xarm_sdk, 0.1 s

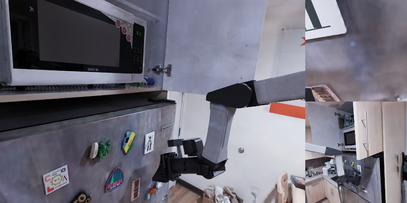R 533 -81 -351, 92 12 -38, 2 -97 -25, 37. Camera 179 420 69, 62 -77 -17, -77 -63 6
arm.set_servo_cartesian([533.1, -80.6, -350.5, -146.8, -63.0, -29.2])
arm.set_gripper_position(426)

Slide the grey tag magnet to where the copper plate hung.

arm.set_servo_cartesian([525.8, -82.0, -371.5, -169.5, -66.9, -11.1])
arm.set_gripper_position(309)
